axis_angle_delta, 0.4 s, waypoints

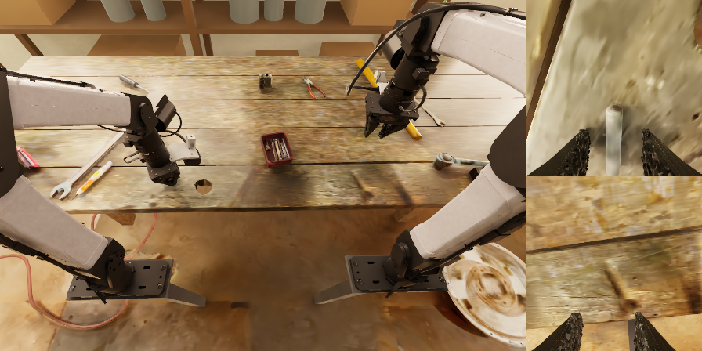R 302 -289 141, 0 1 -100, -16 -99 -1, 34. L 258 248 13, -1 0 -100, -90 -43 0, 35. Camera -83 1 556, 54 -2 -84, -2 -100 1

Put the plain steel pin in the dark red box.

right position: -1.0 -0.2 0.4; rotation: -0.63 0.78 0.00 1.0; gripper: 3.5
left gripper: 3.5
